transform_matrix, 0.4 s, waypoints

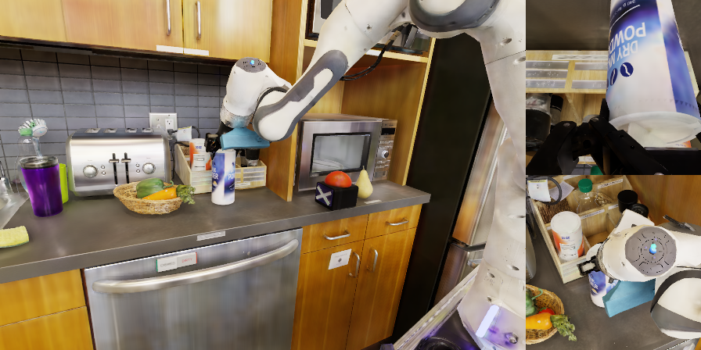R 728 198 157, 60 -14 -78, 22 97 0, 71. Camera -50 658 367, 74 -60 -29, -62 -79 5
matrix: -0.765 0.225 0.603 0.728 0.175 0.974 -0.141 0.198 -0.620 -0.002 -0.785 0.157; gripper: 0.071

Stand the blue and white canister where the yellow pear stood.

matrix: -0.771 0.215 0.600 0.727 0.165 0.977 -0.138 0.198 -0.615 -0.007 -0.788 0.158; gripper: 0.087
